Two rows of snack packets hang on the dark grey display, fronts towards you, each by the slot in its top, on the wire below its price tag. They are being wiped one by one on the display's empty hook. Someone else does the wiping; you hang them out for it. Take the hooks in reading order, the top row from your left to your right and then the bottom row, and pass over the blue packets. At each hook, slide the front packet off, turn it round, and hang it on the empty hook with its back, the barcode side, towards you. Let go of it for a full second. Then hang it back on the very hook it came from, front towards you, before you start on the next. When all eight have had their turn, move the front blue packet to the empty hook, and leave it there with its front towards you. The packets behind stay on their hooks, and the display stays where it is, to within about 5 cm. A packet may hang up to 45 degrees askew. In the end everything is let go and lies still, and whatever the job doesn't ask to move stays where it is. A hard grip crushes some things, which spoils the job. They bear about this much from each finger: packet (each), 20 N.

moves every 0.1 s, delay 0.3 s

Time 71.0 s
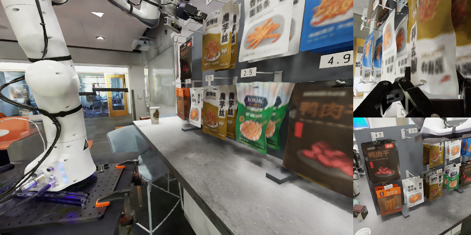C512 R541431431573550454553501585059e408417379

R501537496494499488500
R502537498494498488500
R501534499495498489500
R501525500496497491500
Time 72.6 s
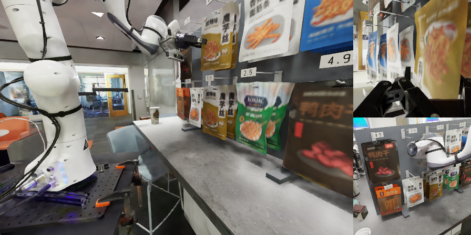C512 R542456428579527445557501582059e408417380

R501503504499497497500
R501503503500497498500
R501504503500497498500
R501502502
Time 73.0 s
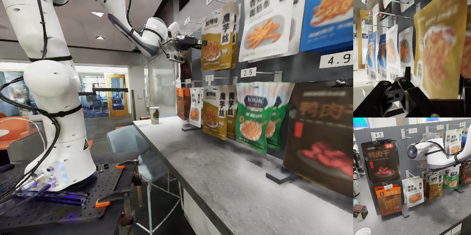C512 R542457428579526445557501582059e408417380

hold
hold
R499498499
R499498499
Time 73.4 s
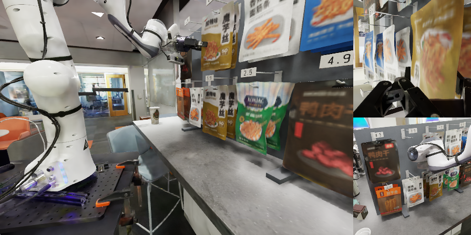C512 R543458429581524447555500583060e408417380

R498498499
R499499499
hold
hold
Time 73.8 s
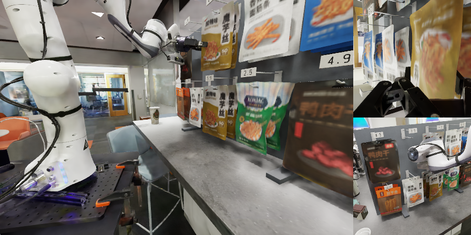C512 R543458429581524447555500584060e408417380

hold
hold
R500500500500500501462
R500500500500500501462
R500500500500500501466
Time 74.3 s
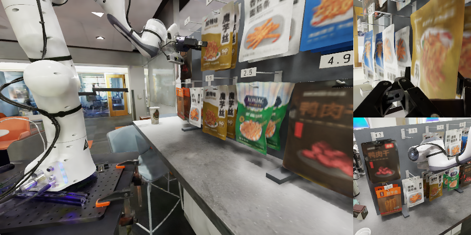C512 R543458429581524447555500584060e407417380

R500500500500501501475
R500500500500501501485
R500500500500501501495
hold
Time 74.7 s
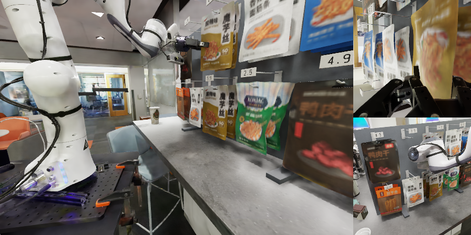C512 R543458429581524447555500584027e407417380

hold
hold
hold
hold
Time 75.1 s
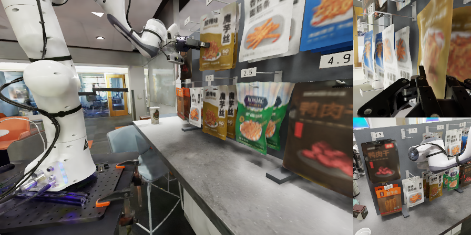C512 R543458429581524447555500584022e407417380

hold
hold
hold
hold
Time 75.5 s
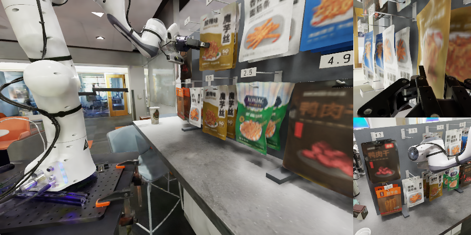C512 R542458429581525447555500584022e407417380

hold
hold
R501501501
hold
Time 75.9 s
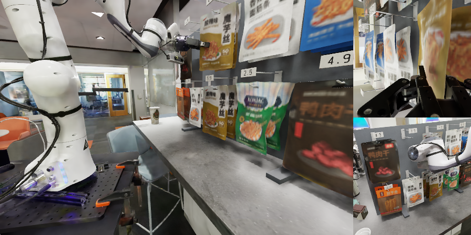C512 R542458429581525446555500583022e407417380

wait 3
R499500501500499499492
R499500501500499499492
R499500500500499499494
hold
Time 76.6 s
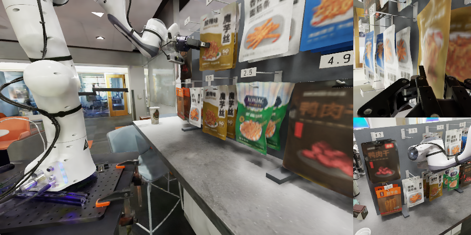C512 R543458429581525446555500583020e408417380

hold
hold
hold
hold
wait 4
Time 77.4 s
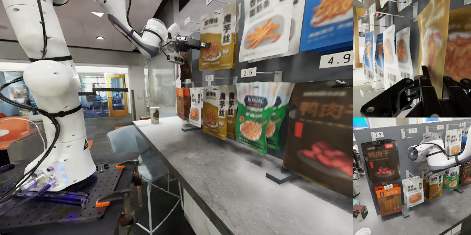C512 R543458429581525446555501583014e408417380

hold
hold
hold
hold
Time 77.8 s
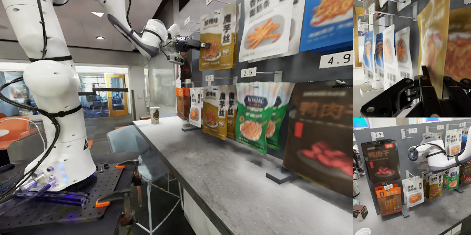C512 R543458429581524447555500584014e408417380

hold
R501501500500501501493
R501501500500501501493
R501501500500501501495
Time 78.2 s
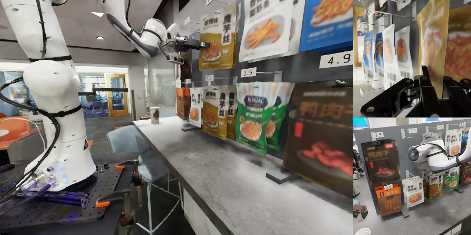C512 R542458429581524447554500584014e407417379

hold
hold
hold
hold
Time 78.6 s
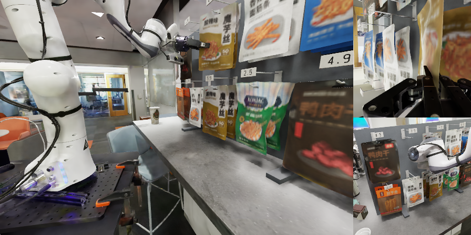C512 R542458429581524447554500584007e407417379

hold
hold
hold
hold
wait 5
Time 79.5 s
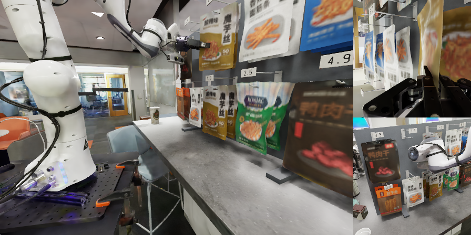C512 R543458429581524447555500583007e407417380

hold
hold
R497498500
R494496499
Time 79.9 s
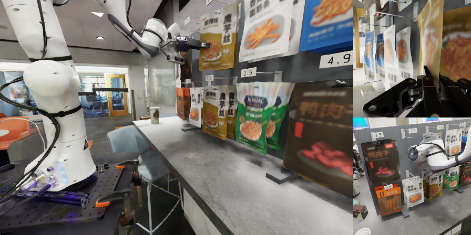C512 R543458429581525446555500583007e408417380

R489495496
R484494494
R479493491
R474492488
R469493483
R464493480
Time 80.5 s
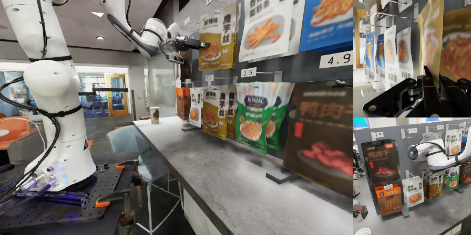C512 R542458429580526446556501583007e407417379

R461494478
R460495477
R457497481500497499500
R456498485501493501500
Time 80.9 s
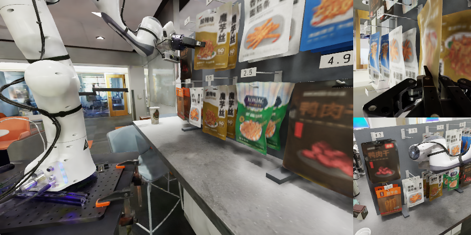C512 R536457427580526446555501583008e402417377

R456498495504487505500
R456498504506482509500
R460497510507479512500
R463497513507478513500
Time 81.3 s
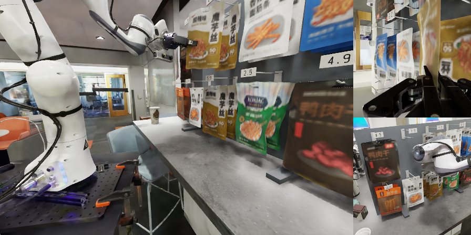C512 R524457425581529450552501585008e392418370

R469498516507478513500
R473500517506478514500
R477501519505477514500
R480501520504477513500
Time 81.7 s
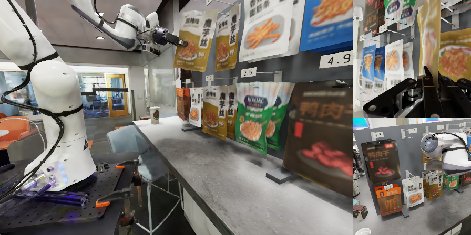C512 R514456431584545469534502594008e383420360

R483501520503476512500
R484500519503475512500
R486500519502475511500
R487499518502474509500
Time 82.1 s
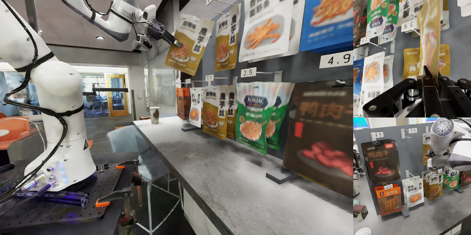C512 R509456437581557487515502599008e382422352

R489498518501474507500
R491498517501473506500
R492498516501473505500
R493497516501472504500
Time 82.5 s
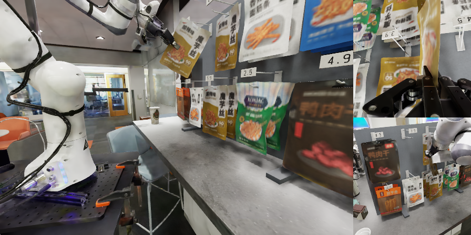C512 R506456444573568506490501599008e385423346

R495496514501472501500
R495496514502472500500
R496496512503472498500
R496497511504472497500
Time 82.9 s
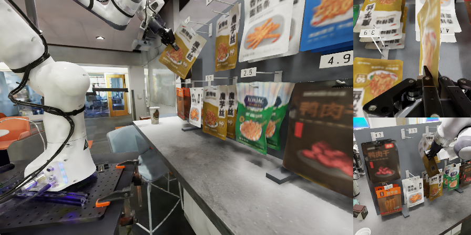C512 R504456450564573524464501593008e390424340

R496497510506473495500
R496498509508473494500
R495498507510473493500
R494499506512474493500
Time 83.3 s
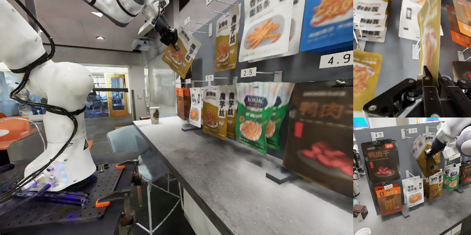C512 R505455454554572543437502577008e398426333

R494499505514474493500
R493498504516475493500
R492498504518476492500
R491497504519477492500
